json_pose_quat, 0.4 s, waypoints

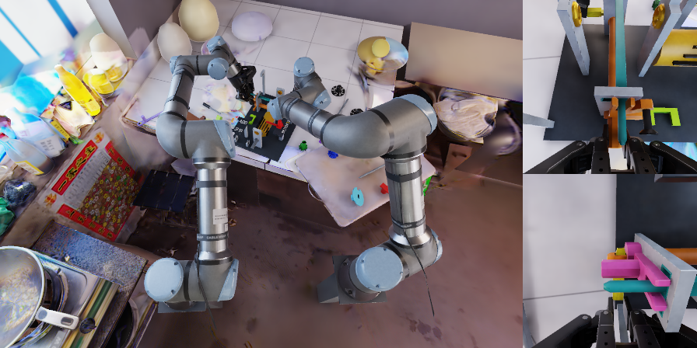R 758 -193 47, 22 -12 -97, 46 89 0, 16. L 808 41 48, -21 -43 -88, -89 46 -1, 18. Camera -122 18 1068, 47 0 -89, -4 -100 -2
{"right": {"position": [0.758, -0.193, 0.047], "rotation": [0.125, 0.237, 0.963, -0.032], "gripper": 0.016}, "left": {"position": [0.808, 0.041, 0.048], "rotation": [0.207, 0.502, -0.829, 0.134], "gripper": 0.018}}

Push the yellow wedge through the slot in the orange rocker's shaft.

{"right": {"position": [0.763, -0.195, 0.046], "rotation": [0.145, 0.236, 0.960, -0.038], "gripper": 0.015}, "left": {"position": [0.808, 0.042, 0.048], "gripper": 0.000}}
